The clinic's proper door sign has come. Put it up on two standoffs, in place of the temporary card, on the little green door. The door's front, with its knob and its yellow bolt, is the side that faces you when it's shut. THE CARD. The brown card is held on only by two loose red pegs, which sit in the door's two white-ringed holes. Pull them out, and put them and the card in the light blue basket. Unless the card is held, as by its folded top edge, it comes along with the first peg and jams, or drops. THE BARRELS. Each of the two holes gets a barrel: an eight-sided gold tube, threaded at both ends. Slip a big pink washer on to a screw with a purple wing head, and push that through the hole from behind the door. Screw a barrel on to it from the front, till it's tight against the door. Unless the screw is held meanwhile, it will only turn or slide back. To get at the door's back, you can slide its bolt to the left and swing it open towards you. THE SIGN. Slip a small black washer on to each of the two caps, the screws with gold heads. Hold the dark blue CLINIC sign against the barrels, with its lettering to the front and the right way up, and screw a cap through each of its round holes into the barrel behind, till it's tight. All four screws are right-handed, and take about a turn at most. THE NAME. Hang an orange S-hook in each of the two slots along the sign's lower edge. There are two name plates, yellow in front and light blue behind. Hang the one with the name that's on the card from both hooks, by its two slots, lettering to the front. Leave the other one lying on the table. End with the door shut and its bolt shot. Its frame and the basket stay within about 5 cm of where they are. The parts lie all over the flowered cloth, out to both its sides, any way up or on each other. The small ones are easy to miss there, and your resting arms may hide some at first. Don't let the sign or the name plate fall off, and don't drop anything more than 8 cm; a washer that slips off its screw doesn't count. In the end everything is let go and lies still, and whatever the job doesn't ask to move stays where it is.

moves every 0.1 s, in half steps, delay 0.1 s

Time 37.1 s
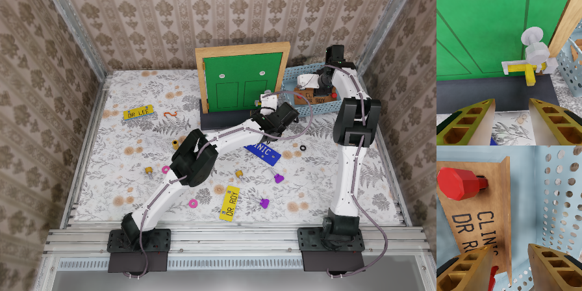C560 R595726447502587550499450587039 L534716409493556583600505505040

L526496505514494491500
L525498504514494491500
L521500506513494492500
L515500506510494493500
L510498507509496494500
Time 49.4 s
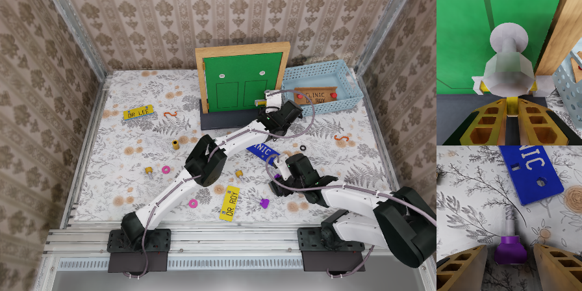C560 R547738349470583547583499555053 L541723420492549587600500508012

R502502497
R502502497
R502502497
R502502497
R502502497
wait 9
R501502498498500499460
R501502498498500499460
R501502498498500499465
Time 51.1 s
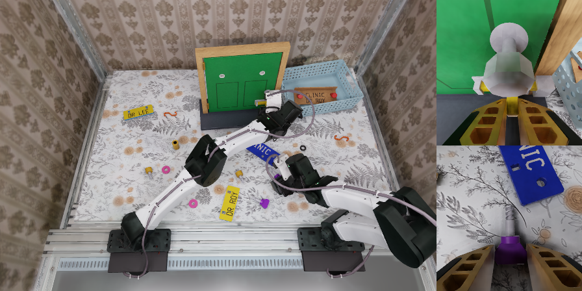C560 R547738349470583547584499555034 L541723420492549587600500508012

R501502498498500499468
R501502498500500500468
R501502498498500499468
L493500500
L484500498
L480500497
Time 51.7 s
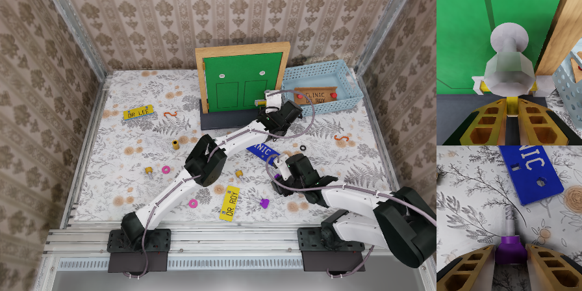C560 R547738349470583547584499555033 L540723420493548587600500508012

L477500498
L478500499
L477500498
L477500498
L478500499
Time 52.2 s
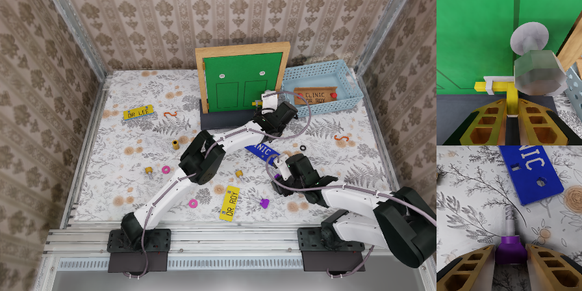C560 R547738349470583547584499555033 L537723420493547588600500508012

L486500499
L490500500
L493500500494502501490
L493500500
L493500500
L492500501
L492500501
L493500500
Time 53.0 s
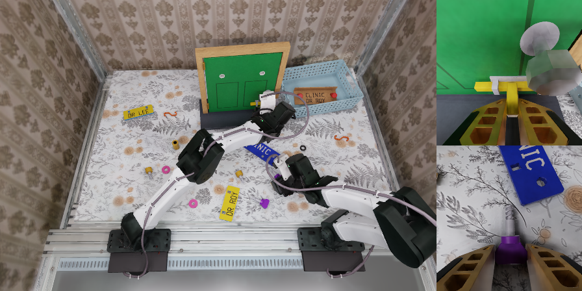C560 R547738349470583547584499555033 L536723420493547588600500508012

L493500500
L493500500
L496500499
hold
hold
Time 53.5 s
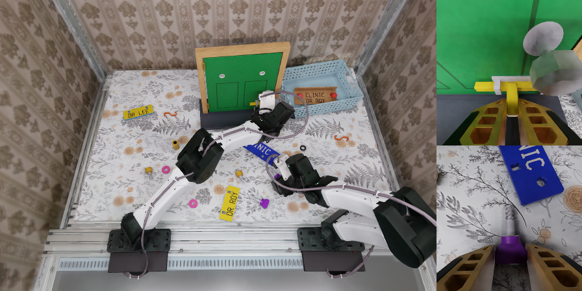C560 R547738349470583547584499555033 L535723420493548588600500508012

L497500473500516500490
L496502445500532500490
L493502425502544501490
L491502426506544499490
L484502431510544500490
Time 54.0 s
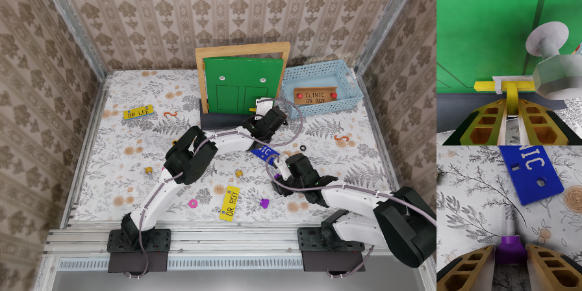C560 R547738349470583547584499555033 L533723410510551585599500489012

L480502433511544498490
L476502435511544498490
L471504436511542498490
L465504439510544497490
L461504441510544497490
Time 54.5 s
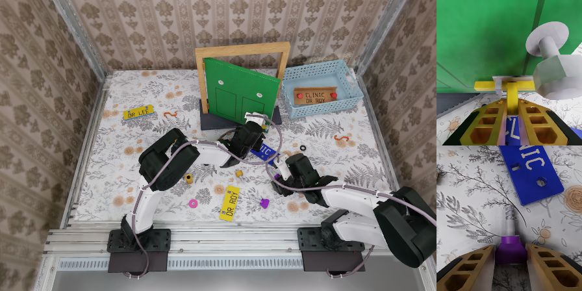C560 R547738349470583547584499555033 L526723393537551577590500456012

L456504445510544497490
L452504447510544497490
L449504452508544499490
L443504455508544499490
L438504459508546499490
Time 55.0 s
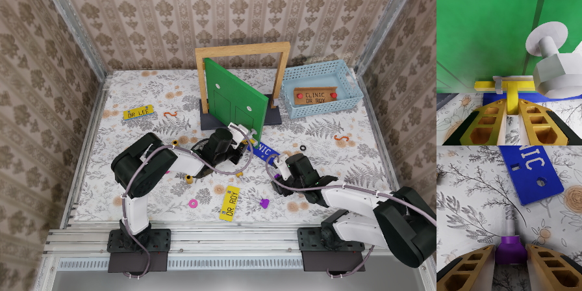C560 R547738349470583547584499555033 L515723381561550562571500430012

L436504462507546498490
L432506467506546499490
L430506470506546499490
L431506479506544502490
L439506485506540502490
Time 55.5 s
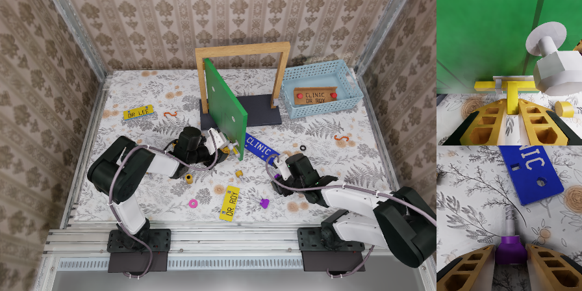C560 R547738349470583547584499555033 L500723373579548539544500410012

L450506490505532504490
L470506497506520505490
L477506500505516506490
L482504504505514506490
L482504504502514507490
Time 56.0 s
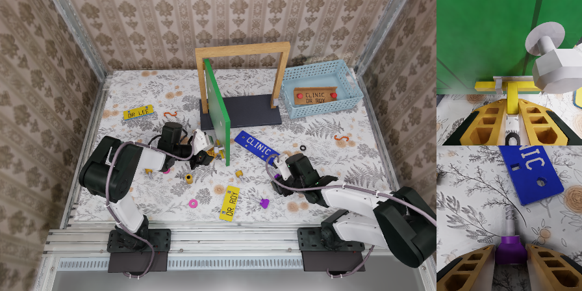C560 R547738349470583547584499555033 L490723370585546524527500404012

L484504505502512507490
L485504506504512508490
L488504509505510506490
L487504510505510506490
L488504513505510506490
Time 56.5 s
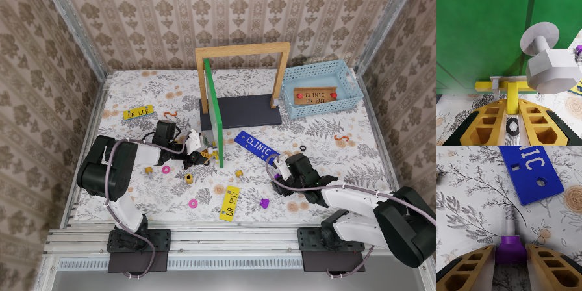C560 R547738349470583547584499555033 L486723369587546517519500402012

L494504515505506506490
L500504520505502506490
L504504521505500506490
L506504522505498506490
L506504522504498505490
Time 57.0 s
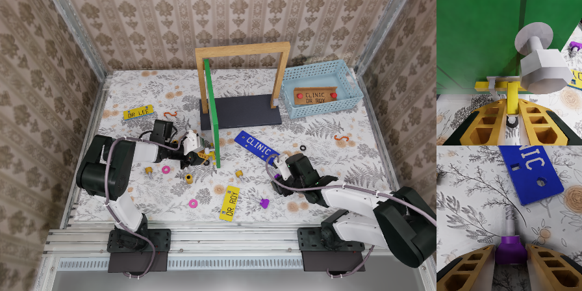C560 R547738349470583547584499555033 L484723368588546513514500401012

L506504522504498505490
L506504522504498505490
L505504516504498505490
L503504512504498505490
L501504508504498505490
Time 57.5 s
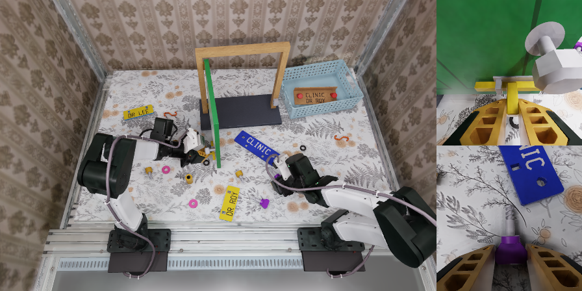C560 R547738349470583547584499555033 L484723370587547513515501401012

L501506508
L499502504502498501515
L498498499500500500515
L498498499500500500513
L501496496
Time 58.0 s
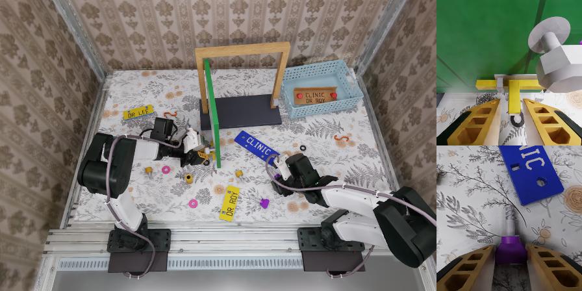C560 R547738349470583547584499555033 L484724370586548514515501401025

L502494497
L502492497
L502492497
L502492497
L502492497
L502494497
L502494497
L502494497
L502494497
L502494497
L501496498
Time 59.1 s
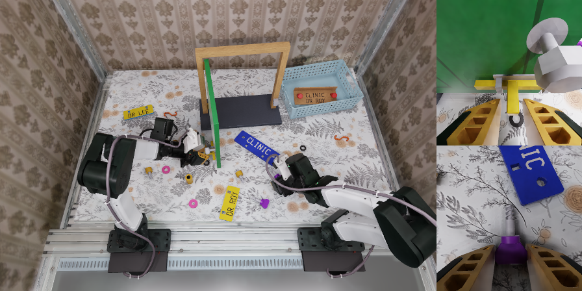C560 R547738349470583547584499555033 L484724370587548513515500401025

hold
hold
hold
L471490499499500504527
L444480495498498509527
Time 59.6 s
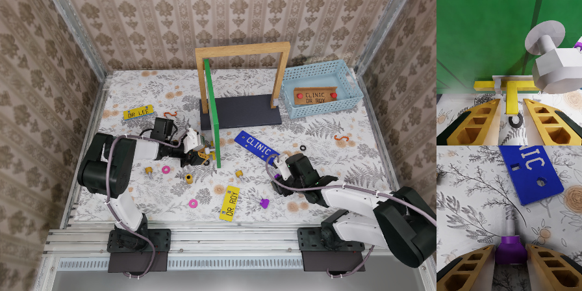C560 R547738349470583547584499555033 L484724370587547513514500401025

L435474494498498509514
L440482493496496522500
L455500487489498532500
L458520483483494542500
L453530483482492551500
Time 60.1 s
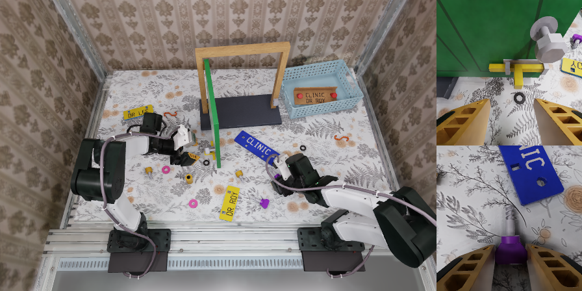C560 R547738349470583547584499555033 L474721371582555514517500401051

L447534481482490554500
L443530483484490558500
L442524481484492558500
L441520479486494559500
L435514477486494559500
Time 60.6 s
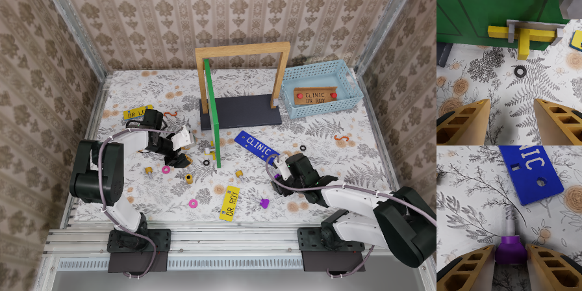C560 R547738349470583547584499555033 L467726369563577512524496403051

L430512473485496561500
L427504471486496562500
L425500469486498562500
L425494467487498560500
L427490468489498554500
